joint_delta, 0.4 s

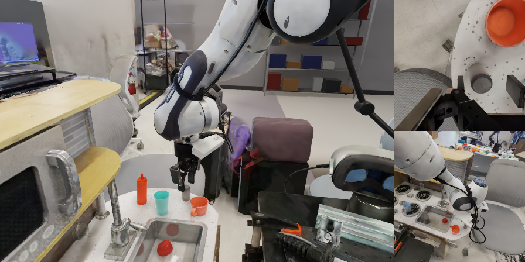R joints -18 66 -18 -81 27 142 -27, 576 -378 62, -2 2 -100, 35 94 1, 56. Camera 397 326 531, 19 -92 -35, -98 -20 0

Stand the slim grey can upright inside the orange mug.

R498510502503503521497501
